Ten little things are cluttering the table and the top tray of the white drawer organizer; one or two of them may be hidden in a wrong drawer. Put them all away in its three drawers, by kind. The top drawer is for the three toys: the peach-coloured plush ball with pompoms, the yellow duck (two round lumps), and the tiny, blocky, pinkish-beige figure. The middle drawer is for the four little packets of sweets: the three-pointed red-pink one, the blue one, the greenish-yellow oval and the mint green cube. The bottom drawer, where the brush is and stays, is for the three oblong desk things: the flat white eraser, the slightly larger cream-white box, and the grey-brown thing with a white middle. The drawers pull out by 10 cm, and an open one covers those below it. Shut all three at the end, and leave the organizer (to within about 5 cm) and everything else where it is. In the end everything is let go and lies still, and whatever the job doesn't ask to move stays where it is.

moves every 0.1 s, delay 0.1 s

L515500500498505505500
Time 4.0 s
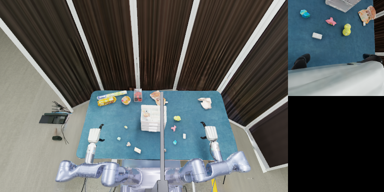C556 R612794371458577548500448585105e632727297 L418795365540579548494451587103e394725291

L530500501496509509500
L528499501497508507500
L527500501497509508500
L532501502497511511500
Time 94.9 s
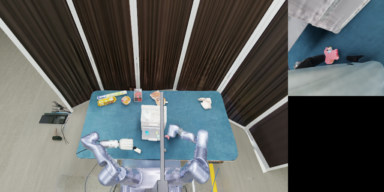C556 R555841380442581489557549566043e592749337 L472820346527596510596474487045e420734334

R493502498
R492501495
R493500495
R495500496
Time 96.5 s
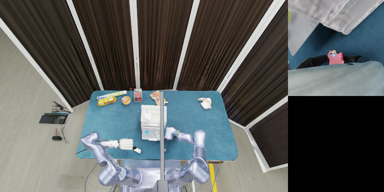C556 R550842376442581489557549566031e589751337 L472820346527596510596474487045e420734334

hold
R500500500500499500495
R500500500500500500495
R501500500501500500494
hold
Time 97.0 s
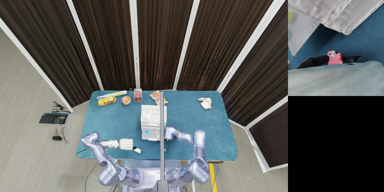C556 R550841376442581489557549566025e589751337 L472820346527596510596474487045e420734334

hold
hold
hold
hold
R500500500500500500495
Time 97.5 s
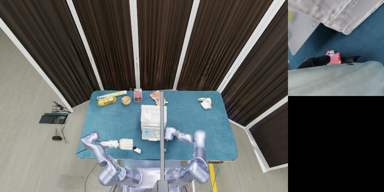C556 R550841376443581489557549566021e589751337 L472820346527596510596474487045e420734334

R499500500500500500495
hold
hold
hold
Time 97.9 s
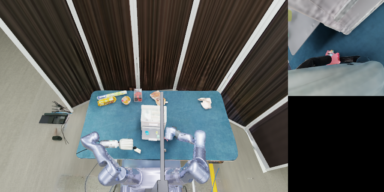C556 R550841376443581489557549566016e589751337 L472820346527596510596474487045e420734334

hold
R500500500500500500495
R500500500500500500495
hold
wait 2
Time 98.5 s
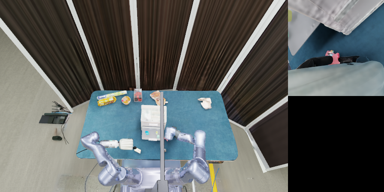C556 R550841376443581489557549566011e589751337 L472820346527596510596474487045e420734334

hold
R500500500500500500495
R500500500500500500495
hold
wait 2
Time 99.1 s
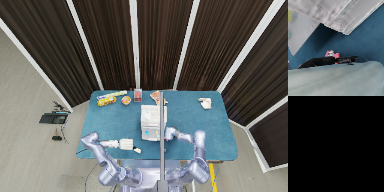C556 R550841376443581489557549566000e591751336 L472820346527596510596474487045e420734334

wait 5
R499495499502495502509
R498491497505489504509
R499489498506487505519
R498489498505487506517
R497492498505487506521
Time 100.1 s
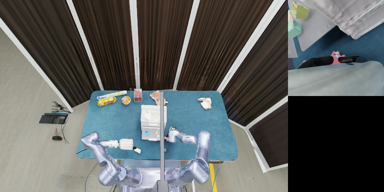C556 R548838374439578485542547577012e597749334 L472820346527596510596474487045e420734334

R497496497505487506516
R496499497504488507515
R495501498504489507510
R496505498503490505506
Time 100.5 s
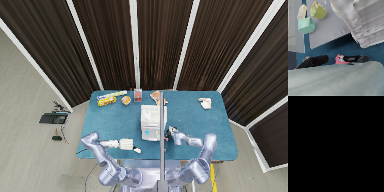C556 R546836374435573478520545587033e606748329 L472820346527596510596474487046e420734334

R497509498502492504500
R500511499501496502500
R500512497
R502507493
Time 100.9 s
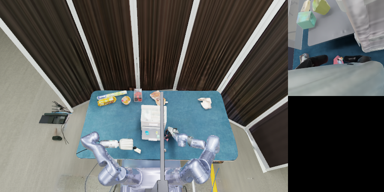C556 R545840373434571475513543589033e609749326 L472820346527596510596474487046e420734334

R506503489
R510501490
R512501492
R512501494
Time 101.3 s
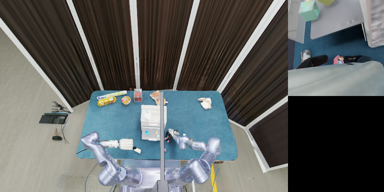C556 R547841370434571474512544589033e610750324 L472820346527596510596474487046e420734334

R510500494
R508500495
R505500497
R505500498
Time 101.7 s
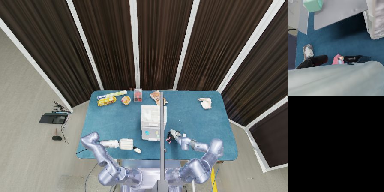C556 R551841368434571474513544589033e613749321 L472820346527596510596474487046e420734334

R506500497
R508501496
R507500496
R504500498
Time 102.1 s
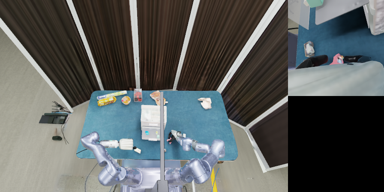C556 R553841367434571474512544589033e615748320 L472820346527596510596474487046e420734334

hold
hold
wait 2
R501498499500493497509
R501495499500485495509
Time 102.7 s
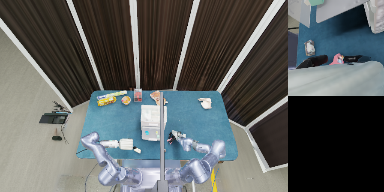C556 R554841366436572473511544589035e615747320 L472820346527596510596474487046e420734334

R500493500501482494514
R501494499502482494511
R500495499503482494511
R500495499504481494508
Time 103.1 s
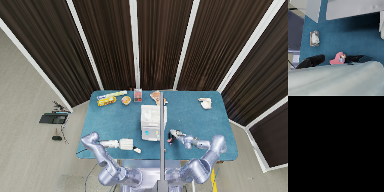C556 R554839366451577460492542591047e615740325 L472820346527596510596474487046e420734334

R500497500505481495506
R501498501505482495505
R501500501506482495500
R501501502507482495500
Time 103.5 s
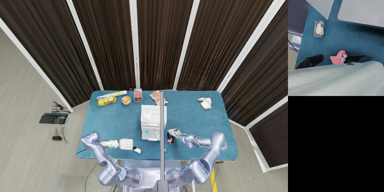C556 R555838365469584455471537588051e615735327 L472820346527596510596474487046e420734334

R501503500508483496500
R502503500509484496500
R502505499510485497500
R501506500512485498500
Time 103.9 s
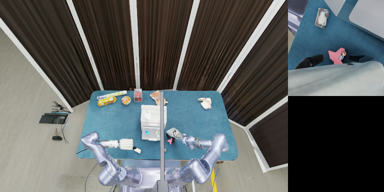C556 R556839366487592462449527582051e617738323 L472820346527596510596474487046e420734334

R501507499511488500500
R500507498510491501500
R500507499509492501500
R499505499506495501500
